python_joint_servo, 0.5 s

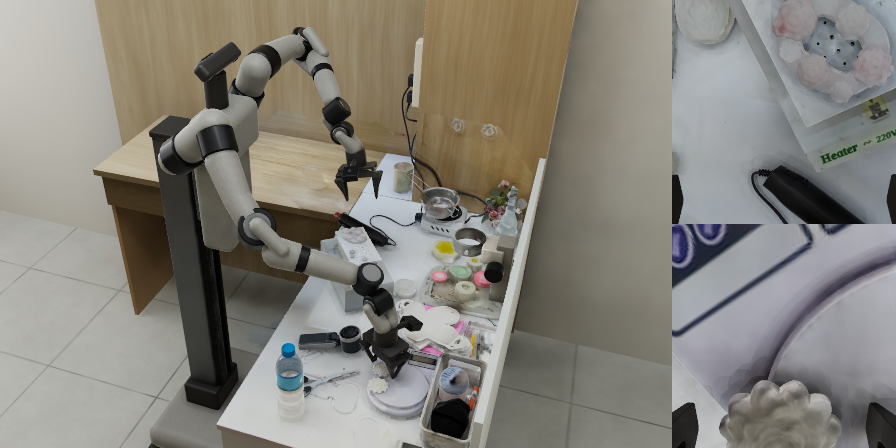R joints -39 23 -39 -58 -24 42 -65, 539 -254 49, 0 1 -100, 87 -49 0, 69. L joints -64 80 -76 -142 21 47 -31, 330 164 252, 24 -20 -95, -96 -17 -20, 82. Camera 863 -1439 1310, -29 77 -56, 93 36 0
right.servo_j([-0.680, 0.398, -0.684, -1.016, -0.415, 0.739, -1.128])
right.gripper.move(0.069)
left.servo_j([-1.124, 1.401, -1.330, -2.474, 0.375, 0.826, -0.539])
left.gripper.move(0.082)

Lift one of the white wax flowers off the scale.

right.servo_j([-0.679, 0.409, -0.692, -1.029, -0.412, 0.747, -1.118])
right.gripper.move(0.041)
left.servo_j([-1.170, 1.385, -1.389, -2.416, 0.532, 0.686, -0.311])
left.gripper.move(0.074)
